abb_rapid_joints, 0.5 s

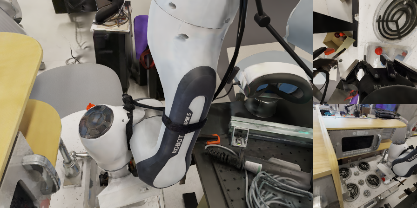R joints -4 50 -3 -115 -21 157 95, 520 -73 40, -13 -14 -98, 98 15 -15, 56. Camera 487 277 697, -7 -71 -70, -99 10 0
MoveAbsJ [-3.9,50.0,-2.9,-115.1,-20.9,156.7,94.9], vmax, fine, tool0;
g_MoveTo 56.4;

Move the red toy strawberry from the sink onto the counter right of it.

MoveAbsJ [-2.8,50.1,-3.7,-114.3,-20.1,156.5,95.6], vmax, fine, tool0;
